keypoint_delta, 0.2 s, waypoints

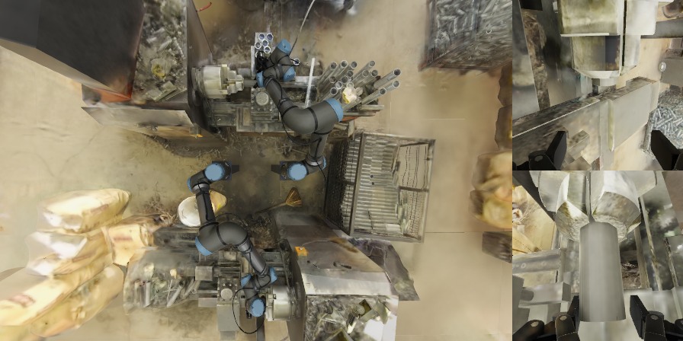R 3 1073 590, -56 80 -20, 1 25 97, 54. L -52 983 -986, -20 73 -65, -3 -67 -74, 87. Camera 2105, 1 100 -4, 100 -1 0

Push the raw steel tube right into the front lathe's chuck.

R506499497501511541500490464 L500500499499496498500502504
